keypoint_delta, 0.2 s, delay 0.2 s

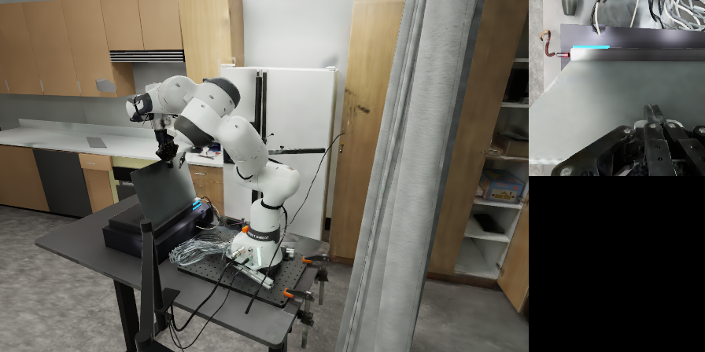R -413 430 1266, 8 100 0, -36 3 -93, 0. Camera 763, 0 35 94, 100 0 0

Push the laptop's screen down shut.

R432530524486501497489500505
